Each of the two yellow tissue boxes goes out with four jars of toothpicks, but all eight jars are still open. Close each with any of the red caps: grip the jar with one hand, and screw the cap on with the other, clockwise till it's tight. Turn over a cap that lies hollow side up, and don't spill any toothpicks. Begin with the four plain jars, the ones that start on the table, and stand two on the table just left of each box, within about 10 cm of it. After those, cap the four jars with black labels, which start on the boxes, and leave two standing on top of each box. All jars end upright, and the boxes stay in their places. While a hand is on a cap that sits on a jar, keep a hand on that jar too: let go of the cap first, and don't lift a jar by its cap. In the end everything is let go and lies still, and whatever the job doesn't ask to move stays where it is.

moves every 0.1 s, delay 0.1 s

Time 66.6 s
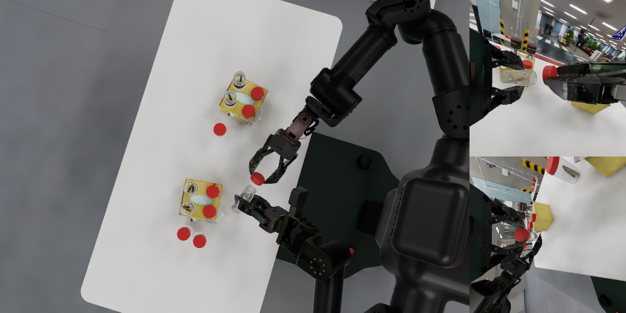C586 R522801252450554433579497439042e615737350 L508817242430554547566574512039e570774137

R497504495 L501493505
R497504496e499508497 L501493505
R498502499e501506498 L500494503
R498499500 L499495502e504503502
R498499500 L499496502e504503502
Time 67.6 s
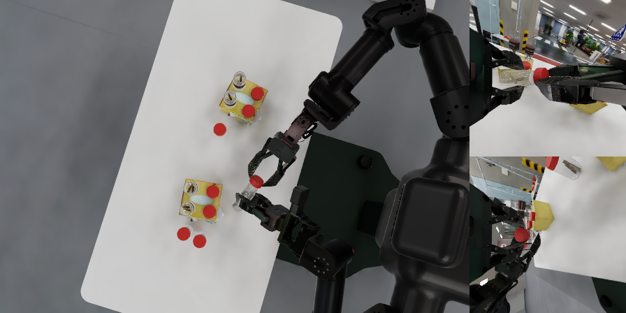C586 R521803250450554432579497439042e614739348 L509815243430554547566575512039e571775138

hold
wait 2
R497503496
R495505492
R497505492
R498505494
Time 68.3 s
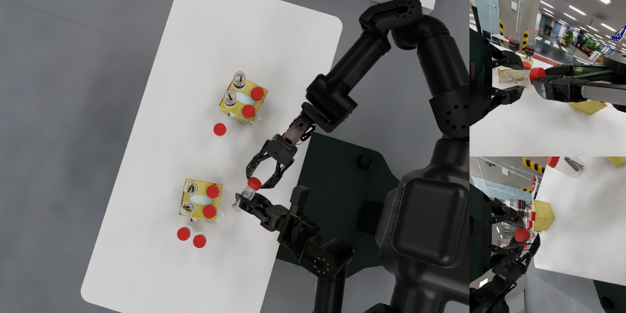C586 R519803249450554432579497439042e612741347 L508815243430554547565575512039e571775138

R498506495
R499504496
R499503497
R498503496
R499503498488513483500 L501500501e506503502
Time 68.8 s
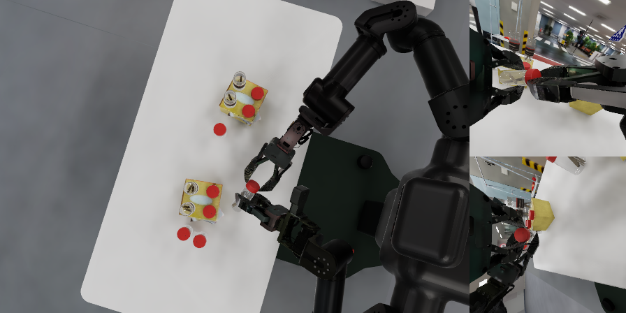C586 R518805247450554433579497439042e610743346 L508814243430554547565575512039e571775138

R500501500476526467500 Le507504503
R498500501474529464500 L500499502
R498500501473529464500 L500499501
R499500501473530464500 L500499501
R499501501473530463500e514519492 L501500501
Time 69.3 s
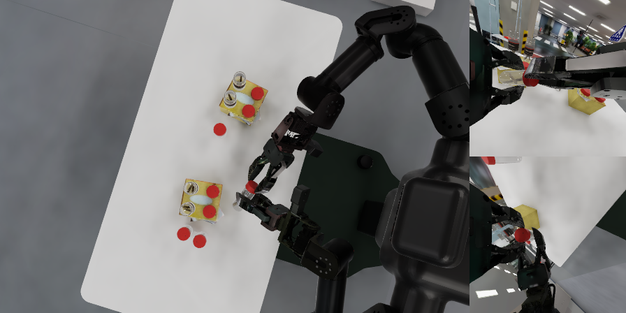C586 R518806246451555432523434429042e612747344 L509814244430554547565575512039e572775139

R499501500473530464500e516521491
R499500500473530464500 L500500499
R501500501473530464500
R500500501473530464500 Le509504502
R501501500485517480500 Le509504502
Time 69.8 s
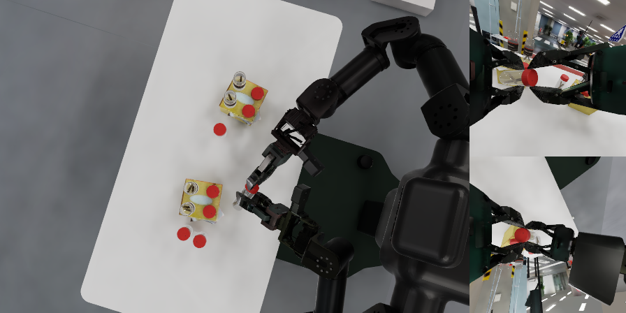C586 R518806246450555432440422482042e619756340 L509814244430553547565575512039e572776139

R500500500497504496500
hold
hold
hold
hold
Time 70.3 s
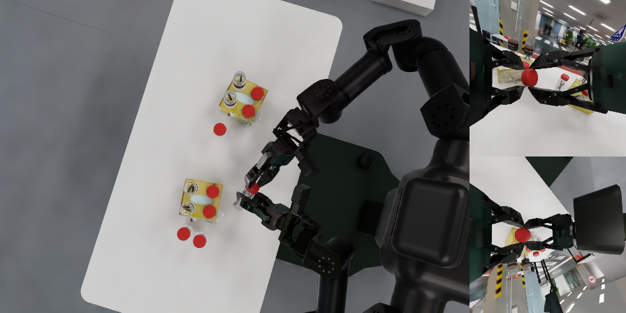C586 R518807246450555433430429493042e620758339 L509814244430554547566575512039e574776140

hold
hold
hold
R500500500491510487500
R501500500482520475500
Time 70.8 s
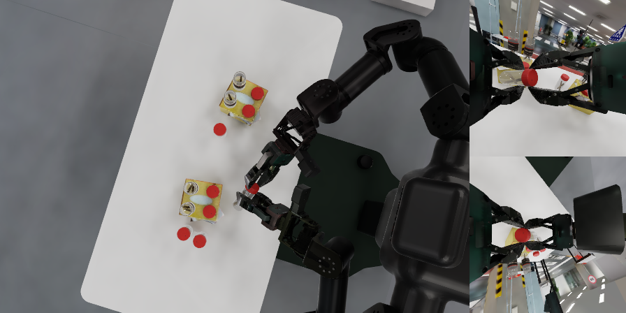C586 R518806247450555433427431498042e621758339 L509814244430554547565575512039e574777140

R501499499479522473500
R501498498479522473500
R500497497488512486500
R500495496496502498500
R501496496
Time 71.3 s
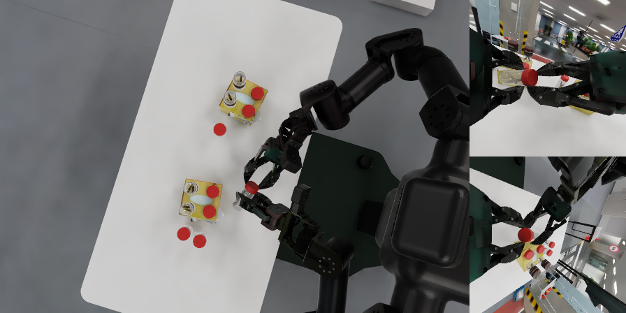C586 R518808248450556434413468538041e623763335 L509813244430553547565575512039e574777140

R500496496
R500496496
R500496496
R501496496
R501497497
R500497497
R500498497
R500498498
R501498498
R500499498
R500499499
R501499500500500501523
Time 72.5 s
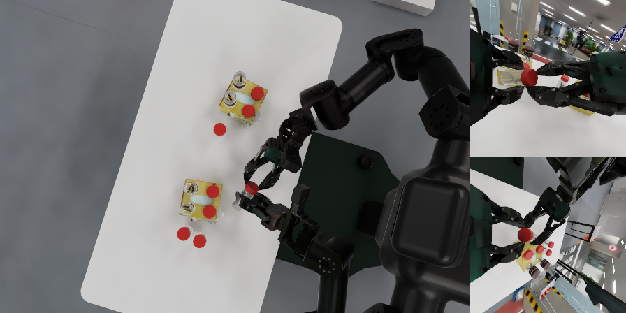C586 R518807247450555433413469539041e623763335 L509813244429553547565575513039e574777140

R501499500500500500523 L502501501
R501503506502501499517
R500507511502502499507
R499507510 L495503498
R499509510502502498500 L491507495502500500490
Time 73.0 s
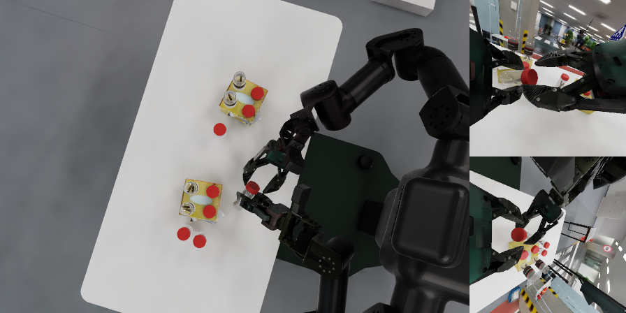C586 R519804245451552430413468537063e624763335 L509814244430554547566574512039e575777140

R503505516503502498500 L491509504507498496490e517505500
R507501523504501498500 L492509514511496493490e520510510
R510501531507499497493 L493507525514496492490
R511503536510498496493 L493507528515496491490
R508504540512497496495 L494506531516496491490
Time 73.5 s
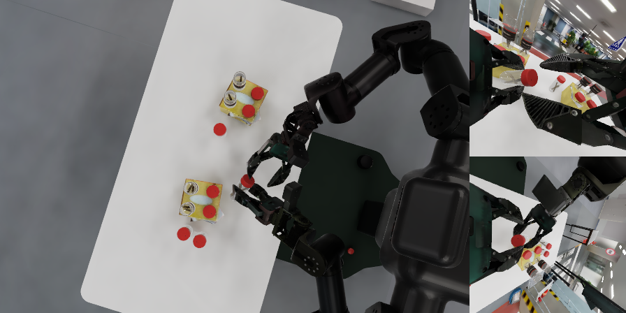C586 R523802251454557432411468533060e626758339 L506818252434552554572564527039e582780144

R507506541514495496500 L493506530516495491490
R504507543515495496500 L494506530516496490490
R502508543515495495500 L494506531516496490490
R498509543515495495500 L493506530515495491490
R495509544515496496500 L494507531515496491490
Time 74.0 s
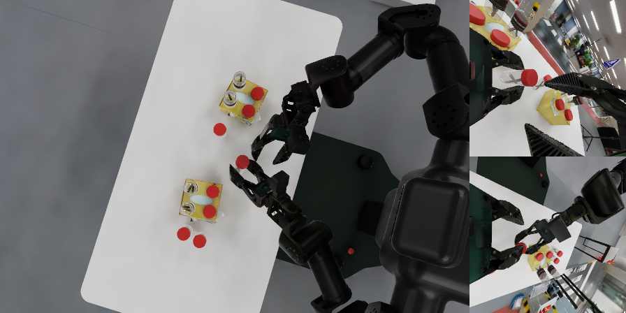C586 R527802267467574441406469513057e624748346 L504821270439545565579539547039e588785157

R495508544514496496500 L494507531516496491490
R496508545514496495500 L493507530515496490490
R495508545515496495500 L494508530515496490490e489501519
R495507544514496495500e490496500 L493507529515496492490e485500516
R495506543514496495500e490497500 L496513521509498495490
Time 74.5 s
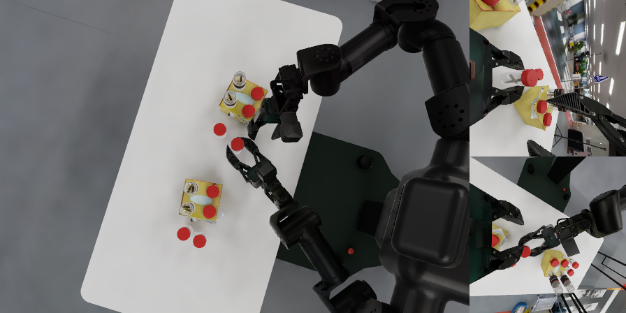C586 R526804285480588457403475493057e618743348 L502824287441535573580508560039e589787169

R495506543513496496500 L499517514506499496490
R495505542513496496500 L499514506503499498490e487498501
R496506543514497495500 L498511500e483498494
R496505542514496496500 L498504500
R497505542514496496500
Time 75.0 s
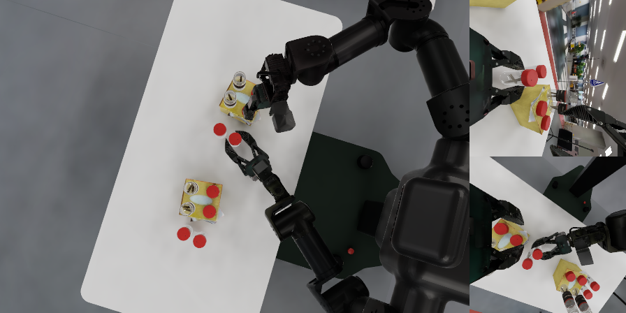C586 R525805303491597476404485476057e612741347 L501830292442532575579500562039e584786172

R497505543513496495500 L500501499499500500516
R497505542513496495500 L501501498500500500516e486497491
R497505537512498497500 L501493498500500500513e484497486
R499504529509499497500 L501481499499501501506
R500503519505500498500 L502470499
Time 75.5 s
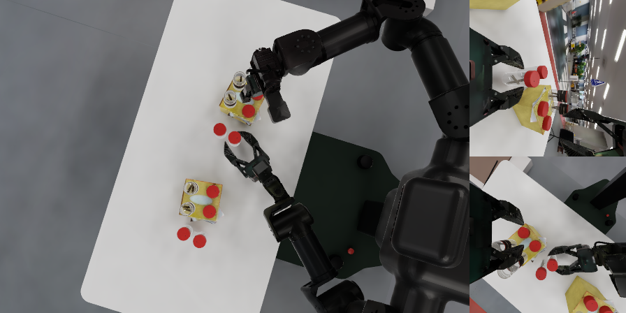C586 R523806319499600497407498462057e607738347 L502829291442533574579500562053e580786169

R500503512502502499500 L502466497
R501503509501503500500e500492503 L498469492501495500500
R500503509501503500500e500490504 L495473488501491500500e497498491
R501502510502503499500 L493480484501487500500e500499494
R501502509502503499500 L490482481501485500500
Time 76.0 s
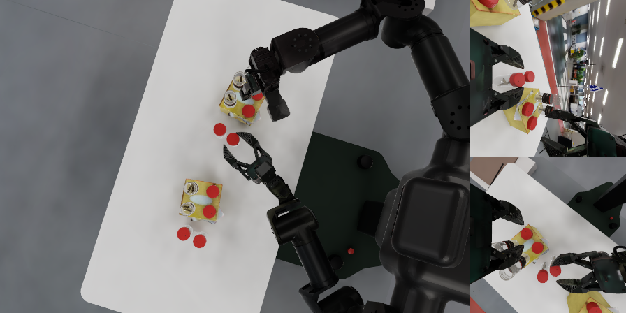C586 R523806321500600499408499461057e605736347 L499815286434532568572501569053e580785166

R501502506 L492486480501483499500
R500501503 L490486479501482499500
R500501502 L490486479501482499500e503501508
Re500492503 L489485478500482500500e497500507
Re500491503 L490484481500484500500
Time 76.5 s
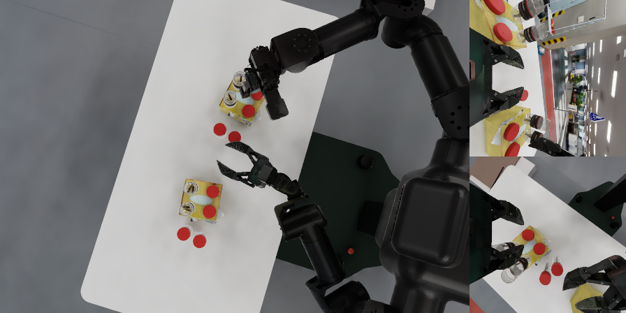C586 R523807322500600500407500463057e605736347 L492808274415532542545501589053e585787169

L490484482501484499500
L488488478501482499500
L488491477501482500500e490498511
L488497477501482500500e485497508
L488498480500485500500
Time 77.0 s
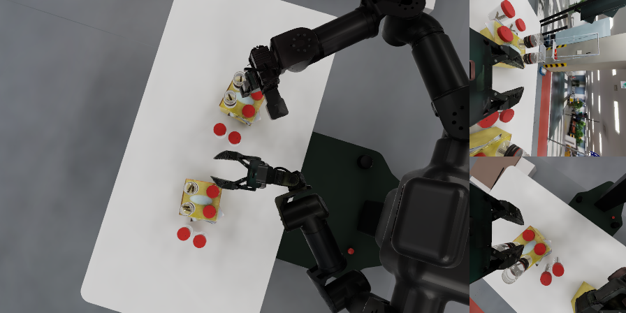C586 R523807323500600500407501463057e605734348 L486801261406532513513500599053e585787177

L494501489500491499500
Re500493502 L494500489500491500500
Re500492502 L493500486500490500500e483497501
L494500488500492499500e479496499
L494499492500494500500
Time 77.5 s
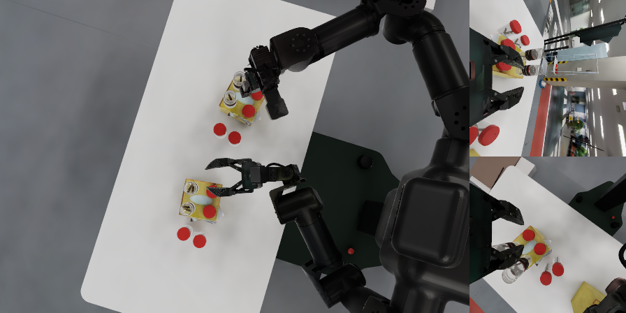C586 R523807323500600500407500463057e605732348 L481801254406532494494500600053e581786181

L498500496500496500500
L498501495500496500500
L497500493500495500500e489497499
L497500493500495499500e488497499
L497499495500496500500
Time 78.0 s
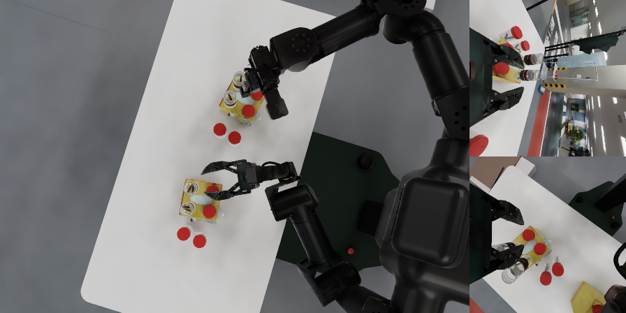C586 R523807323500600500407500463057e605732349 L479801250406532485485500599053e578785182

L498501495500496500500
Re500494502 L499501497
Re500494502
hold
hold
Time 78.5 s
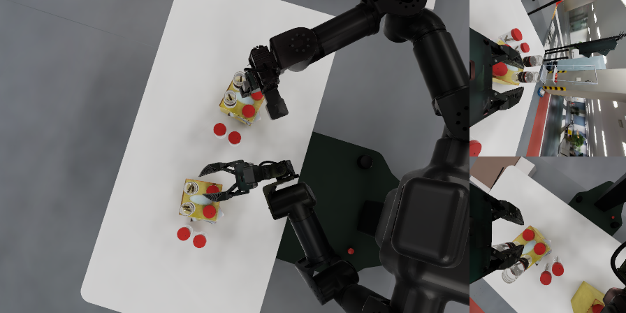C586 R523807323500600500407500463057e605730349 L478801249407532482481500598053e576784183

hold
hold
hold
hold
hold
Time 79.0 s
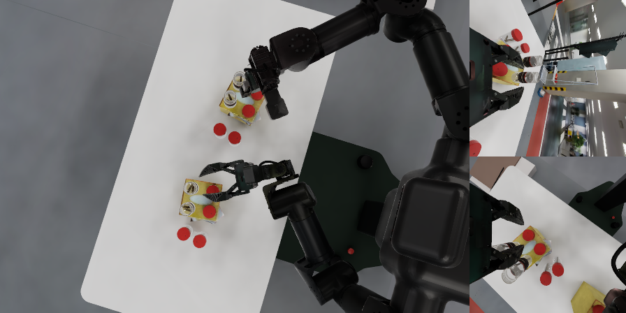C586 R523807323500600500407501463057e604730349 L478801249407532482481500598053e576784183

R500510500 L490505497
R500521500 L479509494
R501527500 L473511491
R501527499 L473511492
R501519500 L480508495e483495497
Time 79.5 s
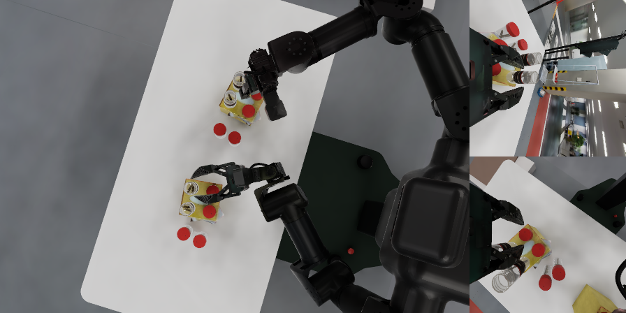C586 R523814323500600500407500463057e604732348 L470805247407532482481500598053e573783183

R502512500 L487505496e484495495
R500506500500500500481 L493501499500501500470
R500504500500500500481 L497501500500501500470
R500503500500500500485 L499501500500500500477
R501502499500500500494 L500500501500500500487
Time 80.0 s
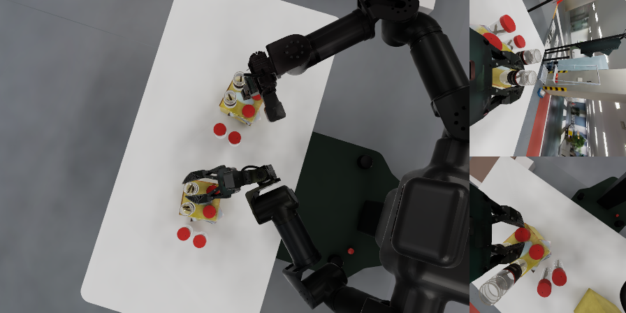C586 R523818323500600500407500464043e604734347 L465807245407533482481500598038e568782182

R501493497499499501500 L501492500499501500486
R501483494 L503484500498501501486
R499477485497497504500 L508482498495503502490
R497474476495495507506 L513486498492506502490e496500481
R499478476495496507500 L514490497493506502490e497500482
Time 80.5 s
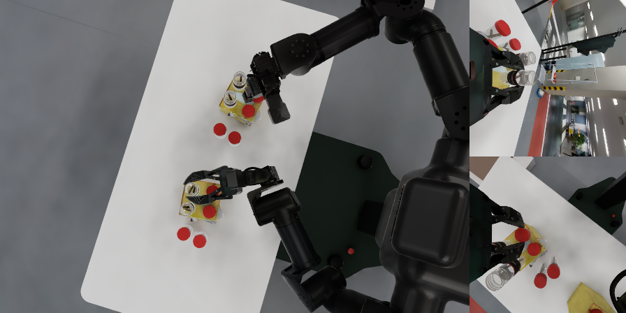C586 R524812318496600497408495461042e606732349 L467802245406530483484505599038e567782179

R498480474495496508500 L515492498492506503490
R499480471494494508500 L517493497491506503490
R501480469494494508500 L519495496490507503490
R500487481496496505500 L512496497494505502490
R500487480496496505500e506504501 L512496497494504502490e513504492
